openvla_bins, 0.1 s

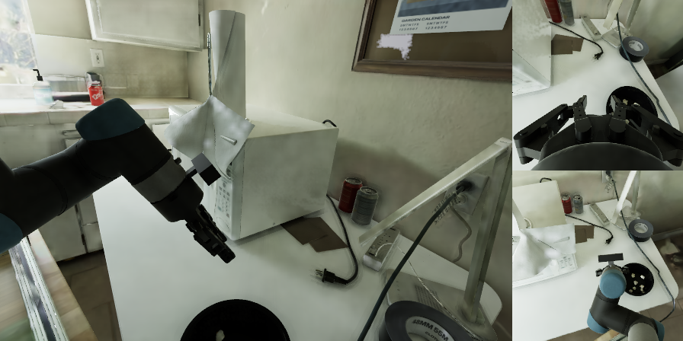R -64 142 474, 51 75 43, 36 26 -89, 50. Camera 471, 7 -92 -38

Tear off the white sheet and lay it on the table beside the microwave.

122 120 139 132 136 114 150
